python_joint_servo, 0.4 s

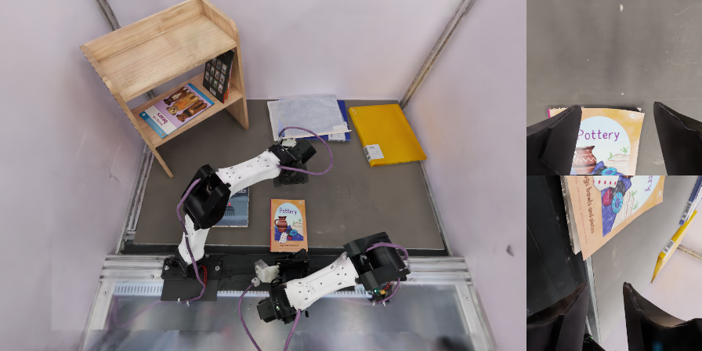R joints 110 112 68 -72 48 31, 31 -59 67, 78 -2 -62, 62 1 78, 32. L joints -51 115 93 -46 -14 -55, 295 -37 79, 41 -12 -91, 7 -98 16, 67. Camera -153 45 938, 48 2 -88, 1 -100 -2
right.servo_j([1.918, 1.947, 1.190, -1.262, 0.834, 0.543])
right.gripper.move(0.032)
left.servo_j([-0.894, 2.005, 1.617, -0.804, -0.246, -0.952])
left.gripper.move(0.067)

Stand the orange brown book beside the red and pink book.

left.servo_j([-0.680, 1.819, 1.533, -0.314, 0.196, -1.089])
left.gripper.move(0.042)
